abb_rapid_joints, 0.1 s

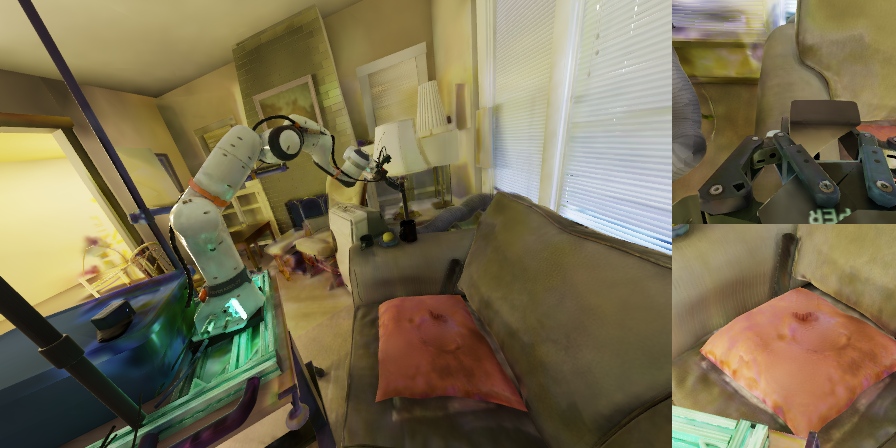R joints 16 51 4 -71 -58 137 -91, 834 183 528, 58 -38 -72, -54 -84 1, 54. Camera 198 -647 797, 27 90 -34, 90 -36 -25
MoveAbsJ [15.6,50.9,4.5,-71.3,-58.1,137.3,-90.7], vmax, fine, tool0;
g_MoveTo 54.1;

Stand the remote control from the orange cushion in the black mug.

MoveAbsJ [15.6,52.2,4.1,-71.5,-59.2,138.5,-89.2], vmax, fine, tool0;
g_MoveTo 14.2;
